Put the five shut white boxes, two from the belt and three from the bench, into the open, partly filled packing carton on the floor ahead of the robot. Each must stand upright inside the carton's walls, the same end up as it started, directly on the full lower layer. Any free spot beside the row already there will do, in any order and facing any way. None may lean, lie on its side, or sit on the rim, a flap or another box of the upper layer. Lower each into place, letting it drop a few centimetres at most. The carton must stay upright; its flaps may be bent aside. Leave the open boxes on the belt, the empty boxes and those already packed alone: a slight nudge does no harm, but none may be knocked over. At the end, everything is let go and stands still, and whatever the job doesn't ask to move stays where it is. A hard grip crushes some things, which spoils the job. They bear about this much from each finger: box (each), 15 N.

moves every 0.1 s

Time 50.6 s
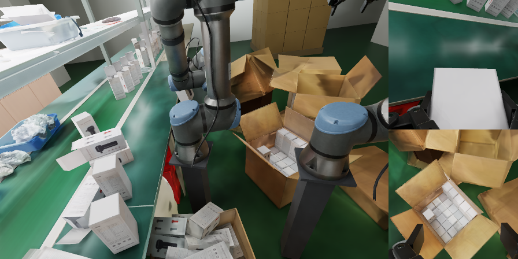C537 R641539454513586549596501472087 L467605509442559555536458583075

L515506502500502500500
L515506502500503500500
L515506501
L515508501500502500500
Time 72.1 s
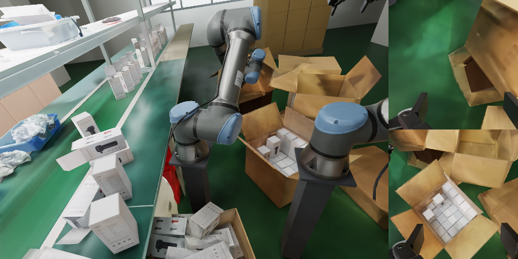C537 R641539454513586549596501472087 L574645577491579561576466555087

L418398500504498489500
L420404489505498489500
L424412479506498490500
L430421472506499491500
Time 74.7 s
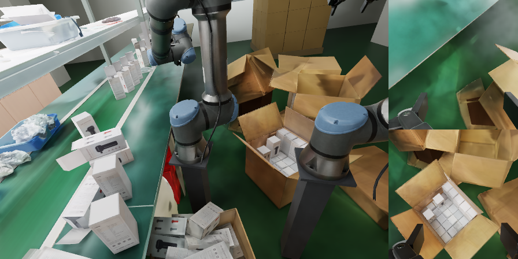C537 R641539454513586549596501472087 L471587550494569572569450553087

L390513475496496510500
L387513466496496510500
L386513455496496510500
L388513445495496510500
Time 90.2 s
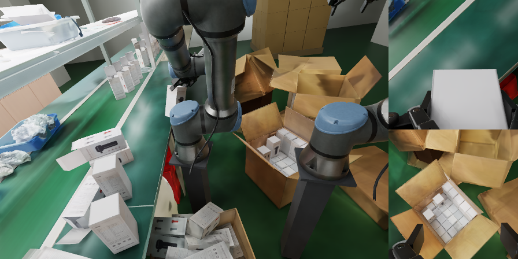C537 R641539454513586549596501472087 L463603479427565519556542571074

L515505502500503500500
L515505502500503501500
L515505502
L515504502500503500500
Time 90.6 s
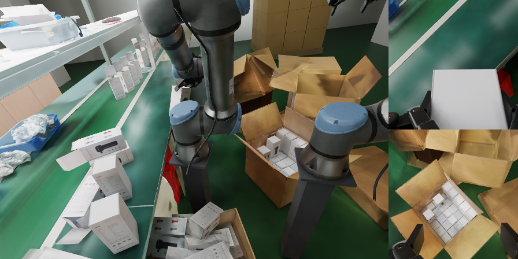C537 R641539454513586549596501472087 L469605480427565522558542569074

L515505502
L515505502499503500500
L515507502500503500500
L514506502500503501500
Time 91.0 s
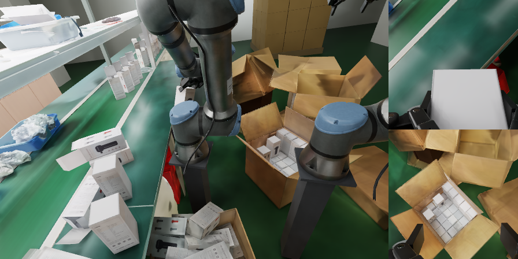C537 R641539454513586549596501472087 L475607481428565525561542567074

L514506502500503500500
L515506502
L515506502500503500500
L515506502
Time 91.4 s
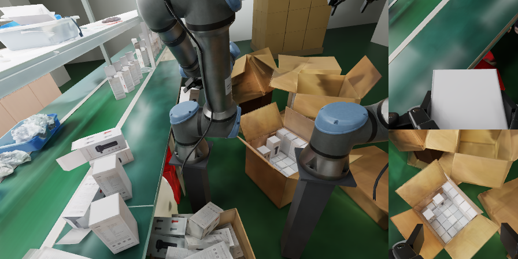C537 R641539454513586549596501472087 L480609481429565527563542565074

L514506502500503500500
L514507502499503500500
L514507502499503500500
L514507502500502500500
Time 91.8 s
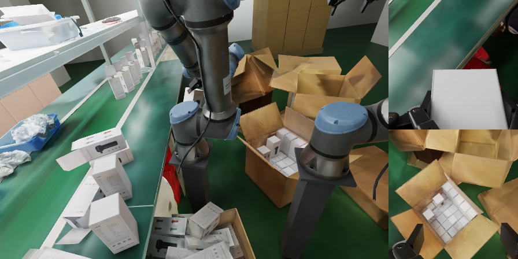C537 R641539454513586549596501472087 L486612482430565529566542562074

L514507502500502500500
L514508502500502500500
L514507503500503500500
L514507502
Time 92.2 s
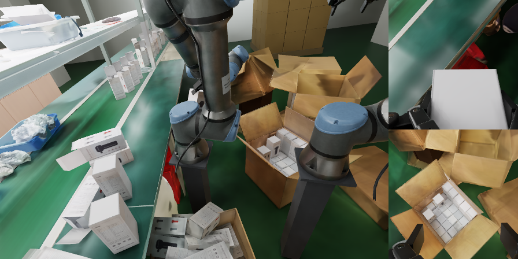C537 R641539454513586549596501472087 L491614483431565532568542561074

L514507502500502501500
L514508502500502501500
L514508502
L514508503500502500500
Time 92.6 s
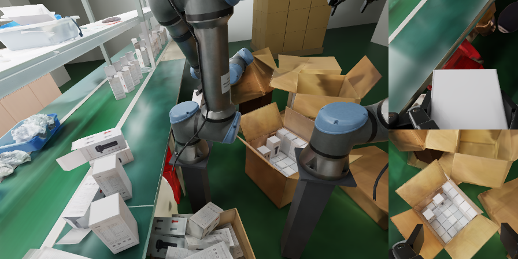C537 R641539454513586549596501472087 L496617484432565533569542559074

L514508502500502500500
L513508502500503500500
L514508502
L513508503500502500500
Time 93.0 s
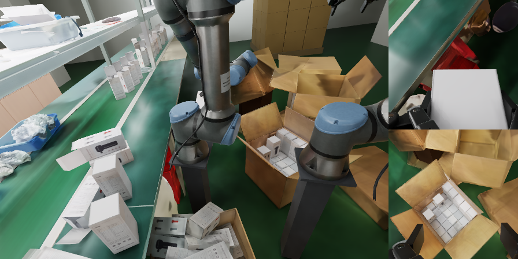C537 R641539454513586549596501472087 L501620485433565535571542557074

L514508502
L513508502500502500500
L514509502500502500500
L513509502
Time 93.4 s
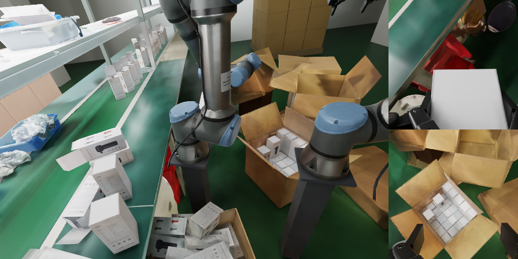C537 R641539454513586549596501472087 L506623486434565537572542555074

L514509502500502500500
L513509502
L514509502500503500500
L513509502
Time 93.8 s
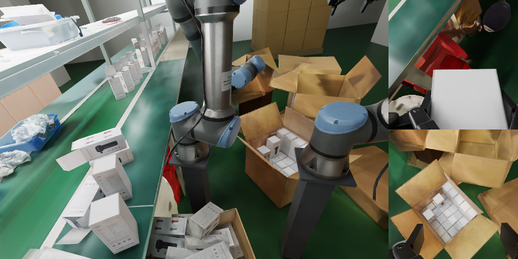C537 R641539454513586549596501472087 L511626486435565539574542553074

L513509502
L513509502499501500500
L513509502499502500500
L513510502
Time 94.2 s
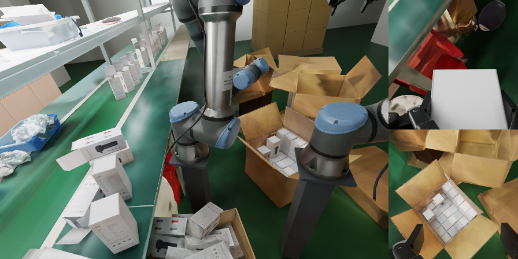C537 R641539454513586549596501472087 L516630487436565540575542551074

L513510502500502500500
L514509502
L513509502500502500500
L513509502
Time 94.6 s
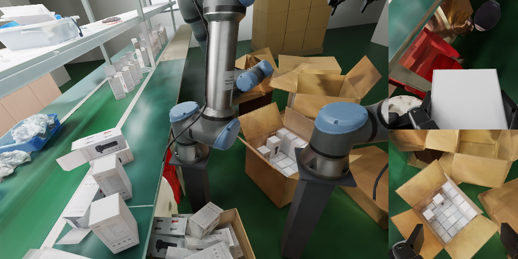C537 R641539454513586549596501472087 L521633488437565541576542550074

L513510502500502500500
L514509502
L513510502500502500500
L513509502
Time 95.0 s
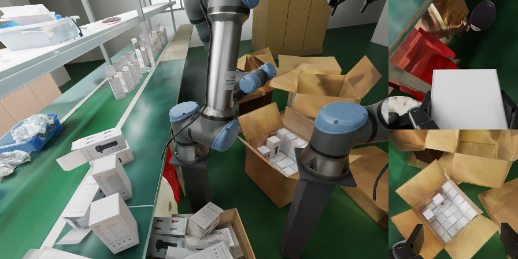C537 R641539454513586549596501472087 L526636489437565543577542548074

L513510502500502500500
L513509502
L513510501500502500500
L513509502500502500500
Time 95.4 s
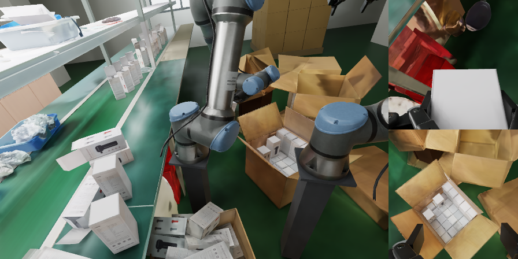C537 R641539454513586549596501472087 L531640490439565544578542547074

L513510502
L513509502499502501500
L513509502
L513509501500502500500
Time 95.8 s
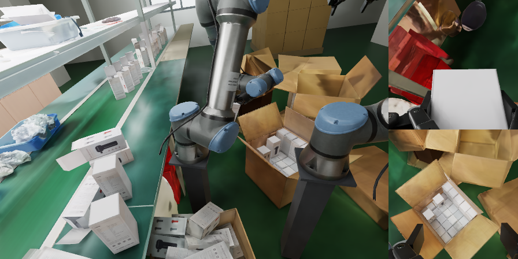C537 R641539454513586549596501472087 L536643491439565546579542545074

L513510502
L513510502500502500500
L513510503
L512509501
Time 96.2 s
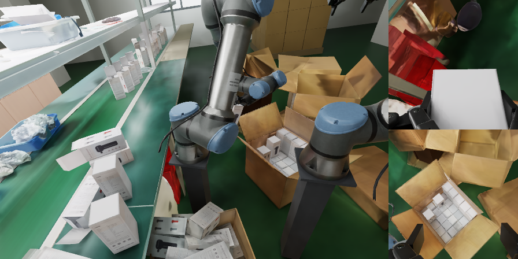C537 R641539454513586549596501472087 L541646491440565547580542543074

L513509502500502500500
L513509501
L514509502
L514509502500501500500
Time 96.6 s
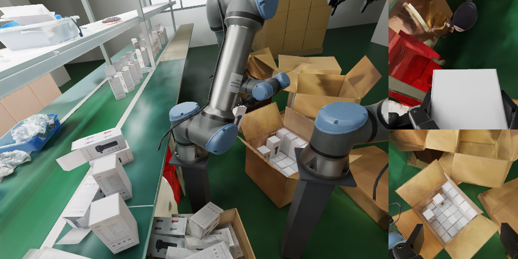C537 R641539454513586549596501472087 L546649492441565548581542542074

L513509502499502500500
L513509502
L513509502500502501500
L513509502
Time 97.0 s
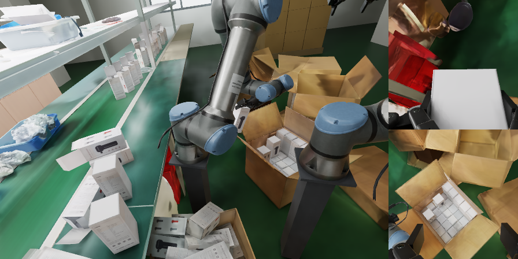C537 R641539454513586549596501472087 L551652493442565549582542540074

L513509502500502501500
L513508502
L513509501499502500500
L513509502
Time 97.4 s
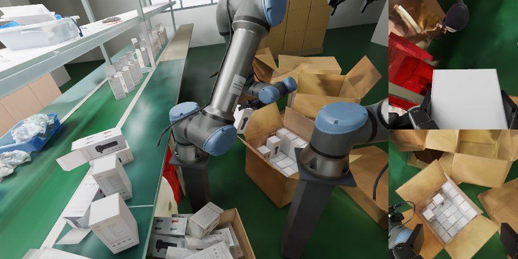C537 R641539454513586549596501472087 L556655494443565550582542538074

L513509502500502500500
L513509502
L513509501500502500500
L513508502500502500500
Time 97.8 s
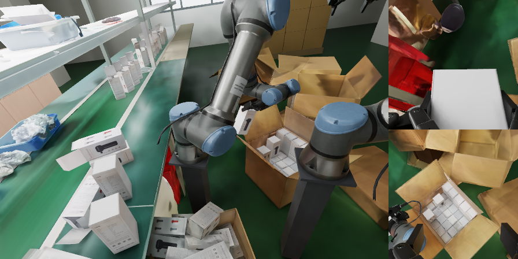C537 R641539454513586549596501472087 L561659495445565552583542536074

L513508502
L514509502500502500500
L514509502
L513509502500502501500
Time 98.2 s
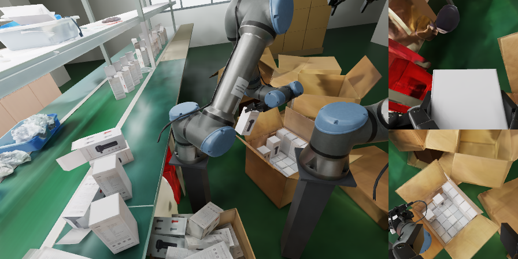C537 R641539454513586549596501472087 L567662495446565553584542535074

L513508502
L513509501500502501500
L513509502
L513509502500502500500
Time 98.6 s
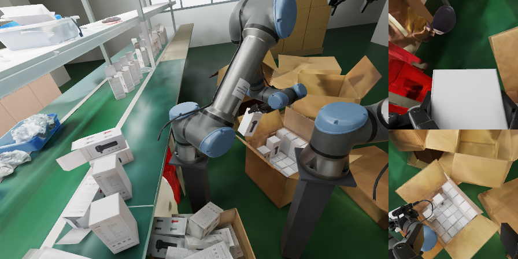C537 R641539454513586549596501472087 L572665496447565554585542533074

L513508502500502500500
L513508501
L513509502499502500500
L513509502
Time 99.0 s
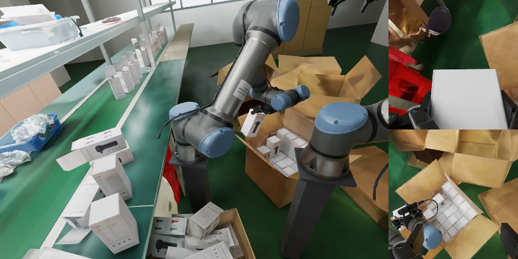C537 R641539454513586549596501472087 L577668497448565555585542531074

L513510502500502501500
L513509501
L513509501500502501500
L513508502
